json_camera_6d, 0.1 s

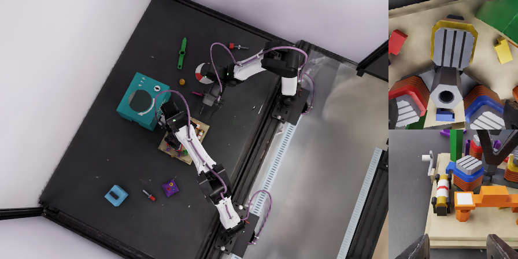R 49 -67 1355, -42 89 17, -90 -44 6, 41. L -54 27 1315, 0 20 98, 63 -76 16, 78. Camera 1369, 0 -22 -98
{"right": {"position": [0.049, -0.067, 1.355], "rotation": [-0.131, 0.128, -0.983, -0.897, -0.437, 0.063], "gripper": 0.041}, "left": {"position": [-0.054, 0.027, 1.315], "rotation": [-0.779, -0.614, 0.126, 0.627, -0.762, 0.161], "gripper": 0.078}}

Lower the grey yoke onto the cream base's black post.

{"right": {"position": [0.049, -0.067, 1.355], "rotation": [-0.131, 0.128, -0.983, -0.897, -0.437, 0.063], "gripper": 0.040}, "left": {"position": [-0.046, 0.026, 1.317], "rotation": [-0.671, -0.724, 0.158, 0.741, -0.656, 0.144], "gripper": 0.079}}
